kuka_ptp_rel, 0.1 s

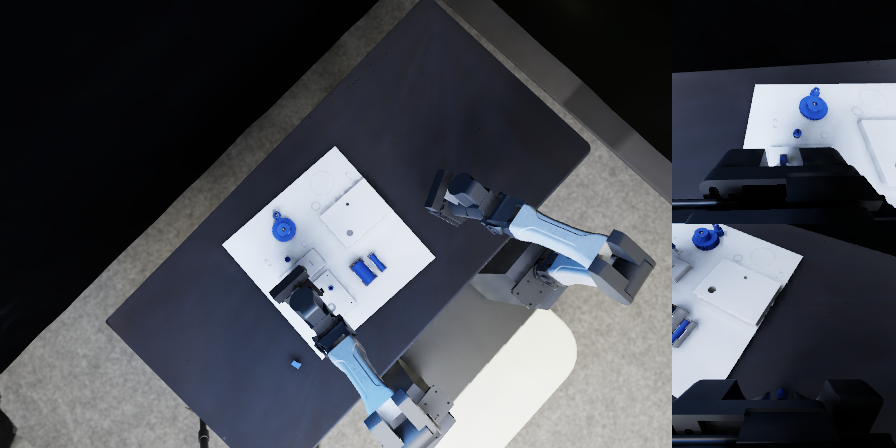R joints 6 83 41 -15 -8 -11, 302 -202 34, 52 19 -83, 34 -94 0, 36. L joints -8 107 59 7 -1 -1, 456 187 35, 75 -8 -66, -12 -99 -1, 8. Camera 402 99 1428, 5 -6 -100, -75 -66 0

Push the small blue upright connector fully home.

L: PTP_REL {A1 0.03, A2 0.37, A3 1.31, A4 -1.62, A5 0.07, A6 -0.03}
L: GRIP(7.5)
